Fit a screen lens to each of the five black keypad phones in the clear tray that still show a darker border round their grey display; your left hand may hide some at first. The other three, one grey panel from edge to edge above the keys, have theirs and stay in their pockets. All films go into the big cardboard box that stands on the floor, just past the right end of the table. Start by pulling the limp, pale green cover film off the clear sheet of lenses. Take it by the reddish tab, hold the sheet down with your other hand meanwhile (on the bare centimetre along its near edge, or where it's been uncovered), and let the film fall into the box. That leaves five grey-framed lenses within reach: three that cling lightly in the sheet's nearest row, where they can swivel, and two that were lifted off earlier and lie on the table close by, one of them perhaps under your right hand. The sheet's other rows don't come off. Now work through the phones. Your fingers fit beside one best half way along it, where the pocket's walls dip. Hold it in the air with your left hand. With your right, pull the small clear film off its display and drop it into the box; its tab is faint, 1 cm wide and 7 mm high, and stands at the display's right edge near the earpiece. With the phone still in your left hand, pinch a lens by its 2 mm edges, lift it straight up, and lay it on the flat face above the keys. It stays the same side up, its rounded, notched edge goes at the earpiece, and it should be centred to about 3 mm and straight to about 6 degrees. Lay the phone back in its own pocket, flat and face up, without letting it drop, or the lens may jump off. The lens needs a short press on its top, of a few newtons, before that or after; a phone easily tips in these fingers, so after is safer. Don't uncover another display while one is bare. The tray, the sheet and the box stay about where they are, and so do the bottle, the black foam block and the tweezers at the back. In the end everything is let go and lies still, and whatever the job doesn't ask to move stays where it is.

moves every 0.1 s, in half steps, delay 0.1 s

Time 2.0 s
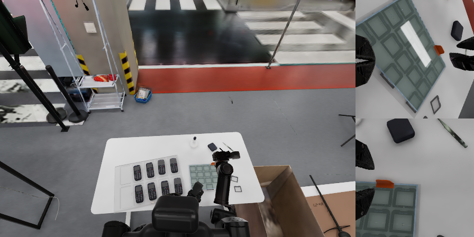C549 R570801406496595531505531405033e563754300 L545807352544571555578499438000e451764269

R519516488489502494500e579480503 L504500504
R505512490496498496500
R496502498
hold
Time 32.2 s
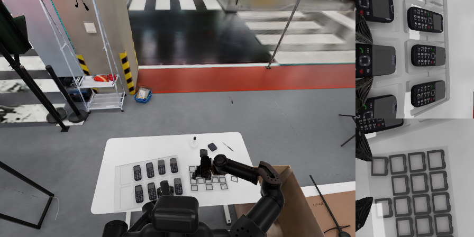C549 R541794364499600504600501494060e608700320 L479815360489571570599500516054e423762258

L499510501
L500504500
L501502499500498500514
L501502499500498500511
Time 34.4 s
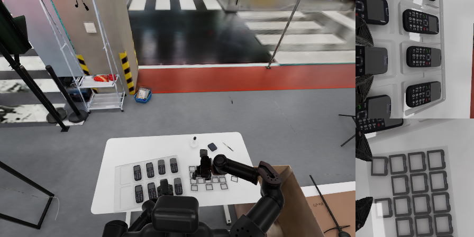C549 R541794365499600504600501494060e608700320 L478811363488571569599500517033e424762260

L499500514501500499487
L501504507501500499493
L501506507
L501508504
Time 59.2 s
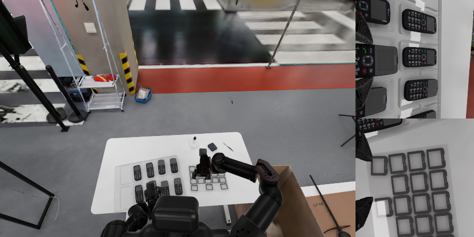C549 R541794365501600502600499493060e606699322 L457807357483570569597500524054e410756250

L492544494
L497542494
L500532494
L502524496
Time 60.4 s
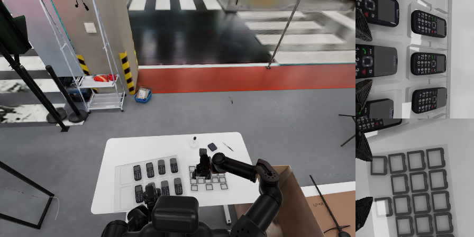C549 R541794365501600502600499493060e606699322 L456816356483570569597500524062e412756247

hold
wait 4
L499494499
L499488499
L500472500
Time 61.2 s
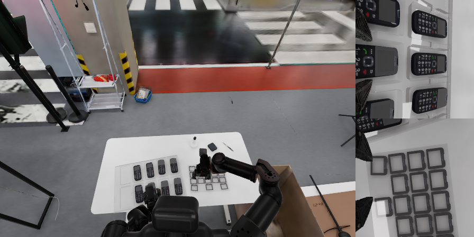C549 R541794365501600502600499493060e606699322 L456816356483570569597500525062e411756247

L500460500
L500466508500500500485
L498476513500500500485
L496488525501500499467
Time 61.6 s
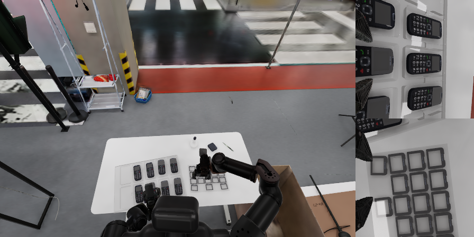C549 R541794365501600502600499493060e606699322 L455810356482571568597500525053e411756249

L496498534501500499474
L493502528500500500476
L496502520500500500487
L500504511501500499493
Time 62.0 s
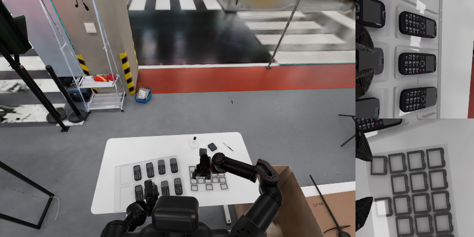C549 R541794365501600502600499493060e606699322 L454811361483571568597500524023e411756252

L501506504
L501510501
L501514499
L503512497
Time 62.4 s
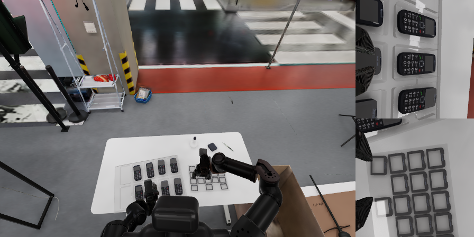C549 R541794365501600502600499493060e606699322 L454812362483570569597499524021e411757252

L503510497
L504508499
L503506497
L504506496
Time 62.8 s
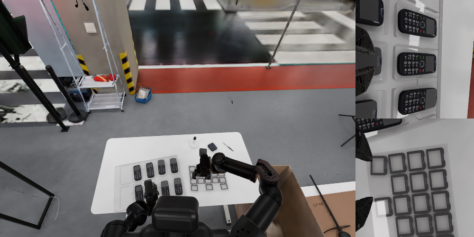C549 R541794365501600502600499493060e606699322 L454813362483570569597499525021e411757252

L504506496
L504506496
L504506496
L504506496
L504506496
L504504496
L504504496
L504506496
L504504496
L504504496
L503504497
L501502499
L499496501
L497492503
L495480507499500501517
L494472514501500501517
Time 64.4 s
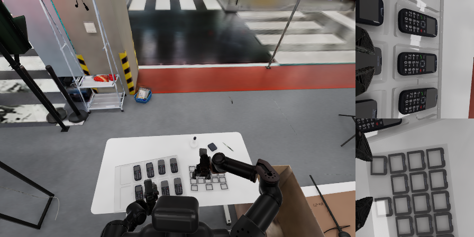C549 R541794365501600502600499493060e606699322 L454812362483572568597500524024e411757254

L492472551503500500531
L487482577501502501523
L480480605504500502524
L480480614503500500515
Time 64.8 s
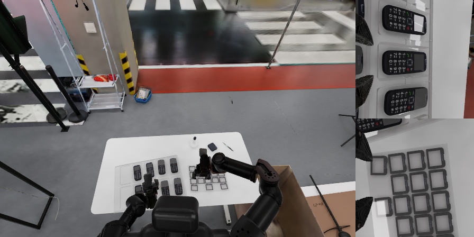C549 R541794365501600502600499493060e606699322 L452809375484571568597500523055e413758263

L483482594503500500509
L486484570
L496492534
L498494513
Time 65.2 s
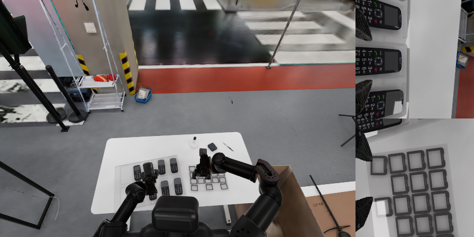C549 R541794365501600502600499493060e606699322 L449807389483571569597500523064e415758273

L500496503
L500496503
L500496503
L500496503
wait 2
L500504506
L500512511
L496528520
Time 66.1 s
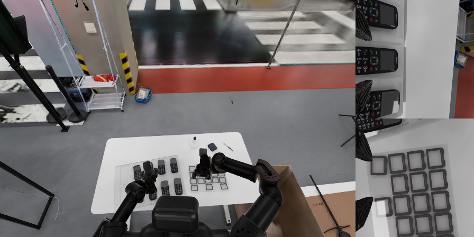C549 R541794365501600502600499493060e606699322 L449808390484570569597500523064e415758275

L496538525
L495538521
L497532514
L498522507
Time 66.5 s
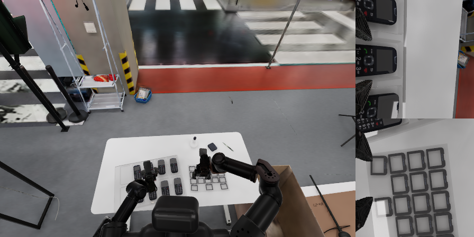C549 R541794365501600502600499493060e606699322 L448815395484570569597500523064e417758277

L498514504
L500506503500500500466
L501502501500500500466
L503502500500500500473
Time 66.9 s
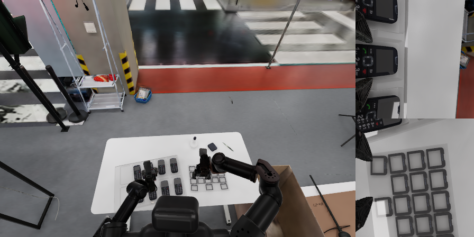C549 R541794365501600502600499493060e606699322 L448816395484570569597500523053e417758278

L501502499500500500478
L501502499500500500478
L501502499500500500478
L501494499
L499486499
R500500500500500500479 L500466500
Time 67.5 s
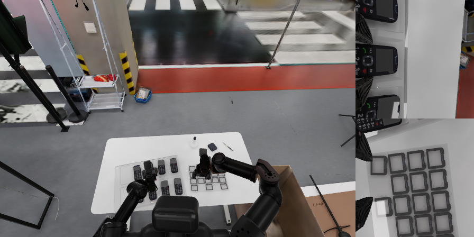C549 R541794365501600502600499493060e606699322 L449816395484571569597500523054e417758278

R500500500500500500479 L496450501
R500500500500500500462 L510450496501502499490
R500500500500500500471 L523458487503504500490
R500500500500500500481 L557476461501508501490
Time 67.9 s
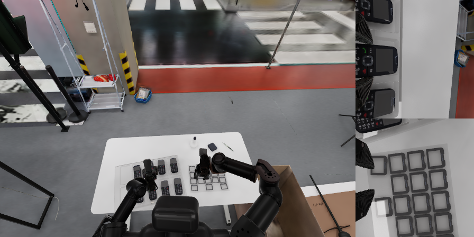C549 R541794365501600502600499493024e606699322 L451807394485570569598500522054e417759277

R500500500500500500493 L586492440500514500490
R499500499 L606498430499516499490
R497500500 L605498428500516500490
R483500499e488494511 L612496427500516500490
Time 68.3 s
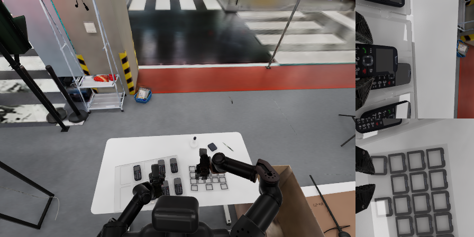C549 R541794365501600502600499493018e605699322 L470806381491570571599500512054e421761273

R468500497 L609496424499516499490
R446498495 L611496426500516497490
R434500493 L606498427500516500490
R424500491 L606498427499516499490
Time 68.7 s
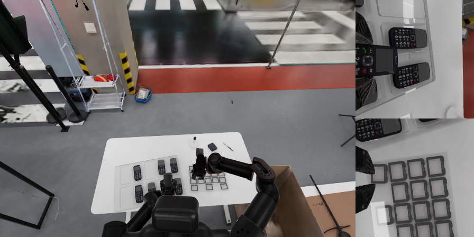C549 R532794365501600502600499492018e600699326 L492805366499570571600500502054e428763268

R424500491 L602496431499514499490
R430502491500498500500 L574498448500510500490
R438502494 L551498464500508500490
R456500497 L521500484
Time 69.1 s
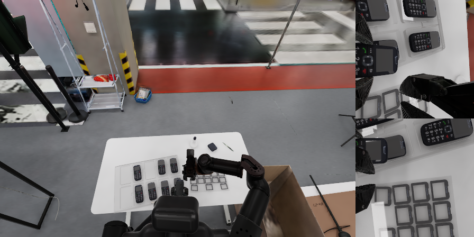C549 R518794364502600502600499493018e592701331 L507805355505570571600500494054e434764265

R470500497 L506500495
R487502498
R494502497 Le493498507
Le493498507
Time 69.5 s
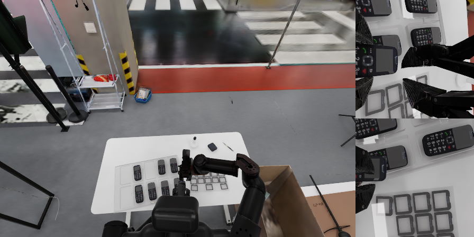C549 R515794363501600502600499494018e589702333 L509805354505571571600499493054e434764265

L497498503
hold
hold
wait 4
R500508497499498499500
